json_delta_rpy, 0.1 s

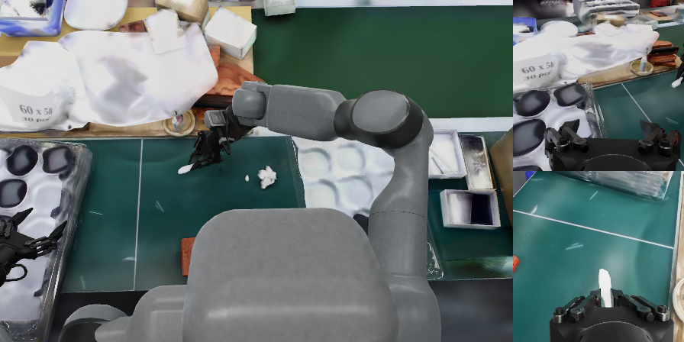R 454 140 52, -19 54 -82, 94 33 0, 16. L 293 452 172, 76 -31 -56, -37 -93 2, 89. Camera 14 -11 1239, 34 -2 -94, -2 -100 1

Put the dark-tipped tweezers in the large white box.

{"right": {"position": {"x": 3.1, "y": -24.4, "z": 4.9}, "rotation": {"roll": 0.3, "pitch": 0.1, "yaw": -3.1}, "grip": 0.02}}
